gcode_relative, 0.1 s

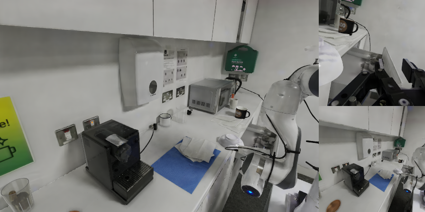R 169 268 45, 100 6 5, 5 -97 25, 35. Camera -785 232 600, 71 60 -36, 65 -76 0

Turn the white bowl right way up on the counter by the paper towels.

G91 G1 X-1.5 Y2.9 Z-7.7 A-1.5 B-3.9 C0.8 S34.9
